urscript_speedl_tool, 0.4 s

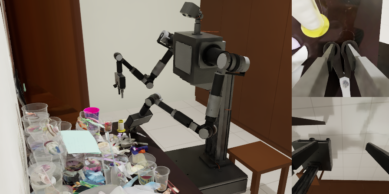R -193 773 2168, 2 100 0, -33 0 94, 82. L -84 848 1721, -35 82 46, 79 0 61, 19. Camera 864, 0 34 94, 100 0 0

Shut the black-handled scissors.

speedl(in_tool([0.000, 0.000, 0.000, 0.00, 0.00, 0.00]), a=5) # right
rq_move(1) # right
speedl(in_tool([0.007, 0.003, -0.026, 0.00, 0.00, 0.00]), a=5) # left
rq_move(197) # left
